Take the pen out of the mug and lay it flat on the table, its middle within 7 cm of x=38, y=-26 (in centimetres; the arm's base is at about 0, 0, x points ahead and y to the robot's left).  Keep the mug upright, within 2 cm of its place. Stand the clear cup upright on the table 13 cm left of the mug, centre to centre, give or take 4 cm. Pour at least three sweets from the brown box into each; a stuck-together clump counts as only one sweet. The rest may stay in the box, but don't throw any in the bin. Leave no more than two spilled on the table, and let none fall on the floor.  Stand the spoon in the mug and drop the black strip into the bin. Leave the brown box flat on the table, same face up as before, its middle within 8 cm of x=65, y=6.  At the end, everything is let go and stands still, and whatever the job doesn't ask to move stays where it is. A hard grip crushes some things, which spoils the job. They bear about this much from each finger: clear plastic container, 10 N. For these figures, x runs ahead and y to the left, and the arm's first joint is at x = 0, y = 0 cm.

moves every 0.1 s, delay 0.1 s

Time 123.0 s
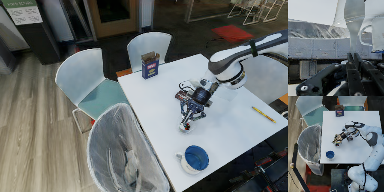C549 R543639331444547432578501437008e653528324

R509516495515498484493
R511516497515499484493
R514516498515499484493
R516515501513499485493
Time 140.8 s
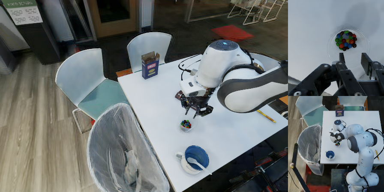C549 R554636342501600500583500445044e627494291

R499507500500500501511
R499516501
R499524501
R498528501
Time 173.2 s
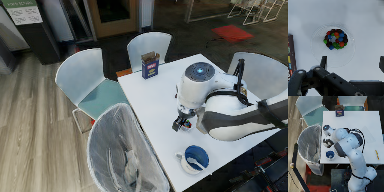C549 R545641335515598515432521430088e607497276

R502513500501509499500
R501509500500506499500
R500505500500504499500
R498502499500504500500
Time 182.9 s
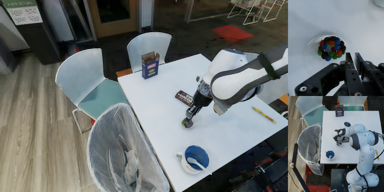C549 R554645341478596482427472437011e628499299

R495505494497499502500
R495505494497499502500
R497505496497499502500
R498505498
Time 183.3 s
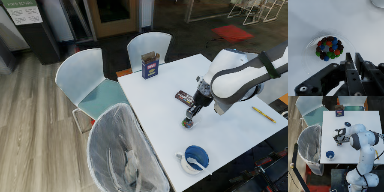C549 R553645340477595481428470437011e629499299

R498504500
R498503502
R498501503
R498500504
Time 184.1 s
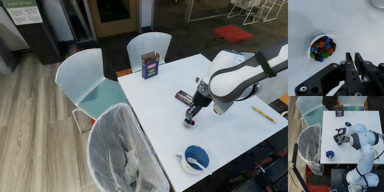C549 R552646340476595479429468438011e628500300

hold
hold
R500499499502500497529
R500499499504500495529
R499498498508500491526
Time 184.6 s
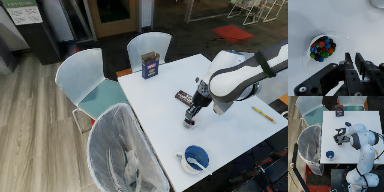C549 R552646340476595479429468437018e628500300

R498496497512501486517
R497493496515501483508
R496489496517501483500
R496487496518501483500
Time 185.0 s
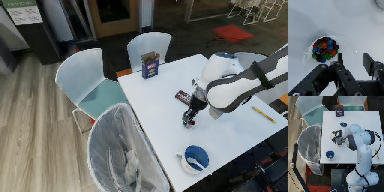C549 R552648339491599488426485434040e620500294

R498486497518502483500
R500487498517502483500
R501488498516502484500
R501491500514502487500
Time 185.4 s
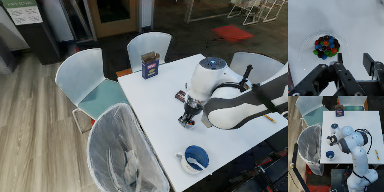C549 R551647337506600502426506433040e612498285

R501494501512502489500
R503504503509501493500
R503513505506501496500
R504522506504501498500
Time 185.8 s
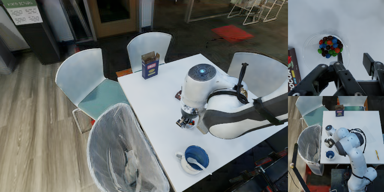C549 R551646336516598512427520434040e607499280

R503527507503501499500
R500524507504501500500
R497520506504500501500
R495512505504500502500
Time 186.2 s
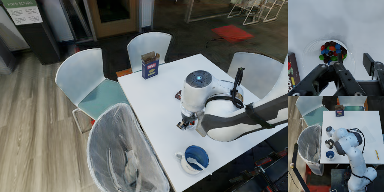C549 R554653337519598511427521435040e604502281

R494506504503500502500
R494501503503500502500
R494500502503500502500
R494500502503500502500
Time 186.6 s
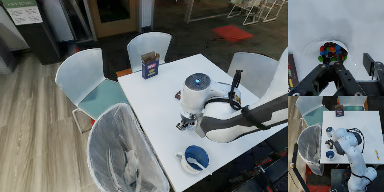C549 R553654338518598512427521435040e603504282

R495500502503500501500
R496500501
R497501500
hold
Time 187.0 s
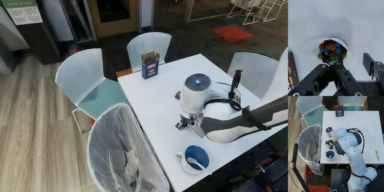C549 R552654338517598514427522435040e603504282

hold
hold
hold
hold
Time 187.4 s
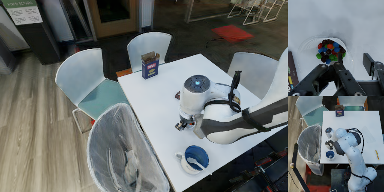C549 R552655338517597514427523436040e603504281

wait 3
R500499500500500500471
R500500500500500500471
R500500500500500500474
R500500500500500500484
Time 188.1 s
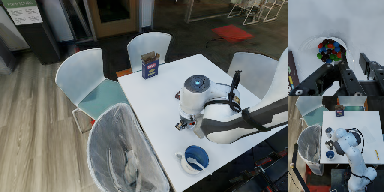C549 R552654338517597514427522436018e603504281

R500500500500500500494
hold
hold
hold
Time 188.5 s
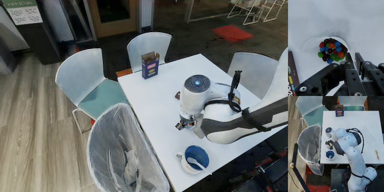C549 R552654338517597514427522436012e603504281

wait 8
R501500500500500500508
R501500500500500500508
R501500500500500500506
R501500500
hold
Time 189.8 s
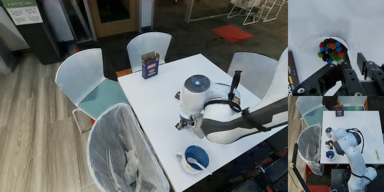C549 R552654338517597514427523436020e603504281

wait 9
R500500499500500500490
R500500499500500500490
R500500499500500500492
hold
hold
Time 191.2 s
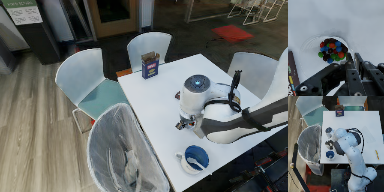C549 R552655338517597514427523436010e603504282

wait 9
R500498500498500503500
R501497499496500505500
R501497499494500506500
R502496498492500507500
R502492499491500508500
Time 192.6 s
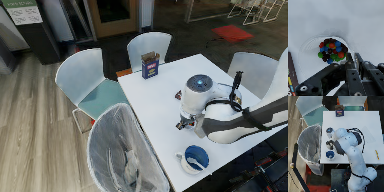C549 R552655339514598513426519436010e604504283

R503489499491499509500
R504486499490499510500
R504484499490499511500
R504485499491499509500
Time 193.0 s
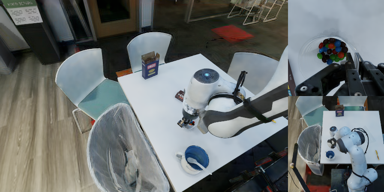C549 R553655339507600506424509435010e608503287

R504485499492499509500
R504486499491498510500
R502487497492498509500
R504487499492498509500
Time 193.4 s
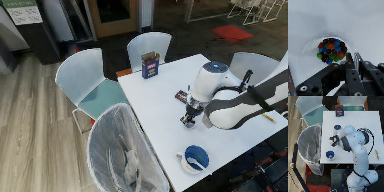C549 R554653340499600499424498435010e614501292

R504486500492499510500
R503486499492499509500
R504486501492499510500
R505486501492498510500
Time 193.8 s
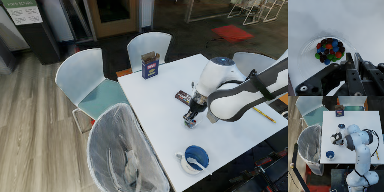C549 R555651341491599491424487436010e621501296

R504487500493498509500
R503489499495498506500
R501491497496498504500
R498492495497498502500
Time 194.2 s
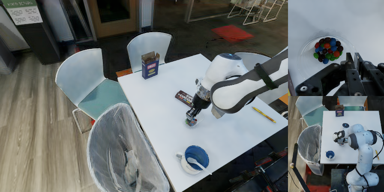C549 R556650343485598487425480436010e625501299

R497492494497499502500
R498492495497499502500
R500493496
R502494499
